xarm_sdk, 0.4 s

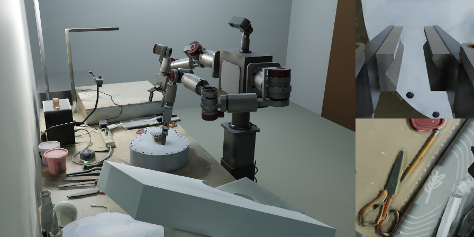R 312 -461 178, 28 3 -96, 62 -77 16, 82. L 427 61 154, 13 -8 -99, -38 -93 3, 16. Camera 943 1676 895, -32 -88 -34, -94 34 0
right.set_servo_cartesian([311.8, -461.3, 178.4, 170.7, -13.3, 40.7])
right.set_gripper_position(847)
left.set_servo_cartesian([427.4, 60.8, 154.2, 178.4, -8.8, -22.0])
left.set_gripper_position(169)

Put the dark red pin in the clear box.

left.set_servo_cartesian([431.3, 95.6, 119.4, 179.8, -6.6, -18.7])
left.set_gripper_position(172)
